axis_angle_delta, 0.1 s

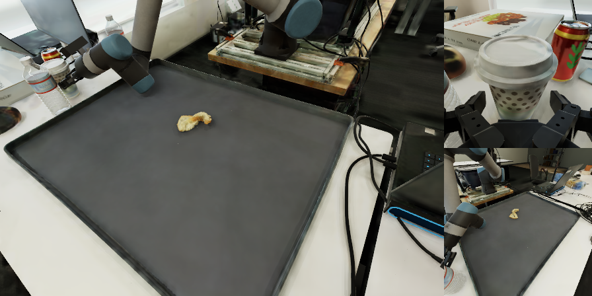R 602 -531 64, 37 -82 -43, -91 -41 0, 85. Camera 874 370 454, -53 -43 -73, -57 82 -7

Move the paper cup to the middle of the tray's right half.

position: 0.8 -1.8 0.0; rotation: 0.00 0.00 1.00 1.5; gripper: 8.4
